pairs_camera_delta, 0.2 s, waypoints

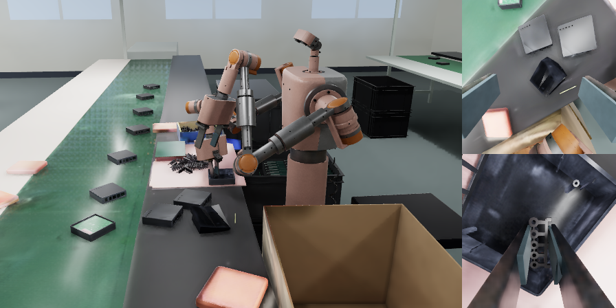R -68 86 1812, 12 98 18, -79 21 -57, 16. L -81 -35 1395, -33 90 29, 53 -8 84, 78. Camera 729, 0 -94 -34

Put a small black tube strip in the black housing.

R: position x=+0 y=+4 z=+1 rotation rx=+0.2 ry=-0.6 rz=-0.6 grip=+14 | L: position x=+0 y=+0 z=+1 rotation rx=+0.0 ry=+0.0 rz=+0.0
